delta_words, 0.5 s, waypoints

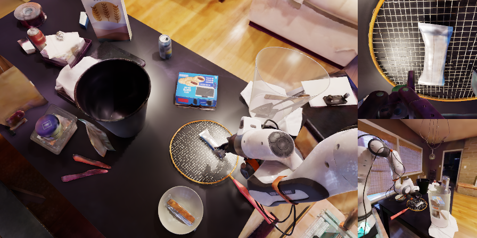R 177 861 327, -25 90 34, -79 1 -61, 62. Camera 959, 0 89 46, 100 0 0

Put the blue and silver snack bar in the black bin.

R left 12 down 72 away 22 tipaway 1 ccw 1 tipleft 1 close 1
